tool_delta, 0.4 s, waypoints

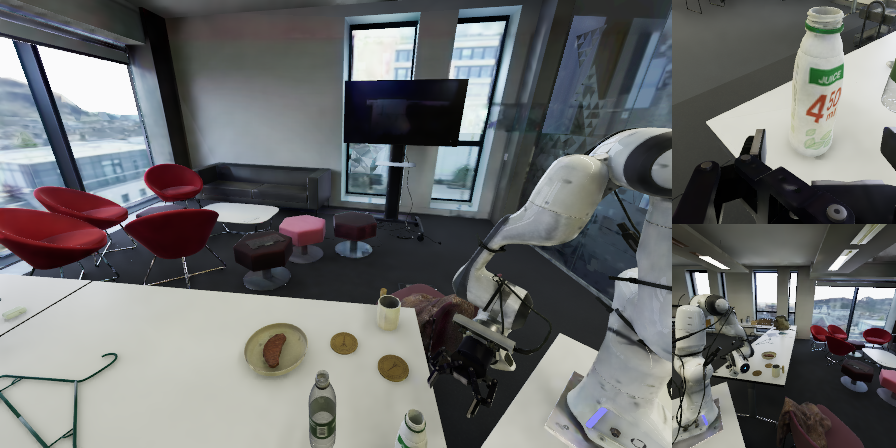R 263 606 424, -69 35 -64, -68 -1 73, 86. Camera 747, 0 37 93, 100 -1 0

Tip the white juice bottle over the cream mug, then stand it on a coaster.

R489506544498500502500
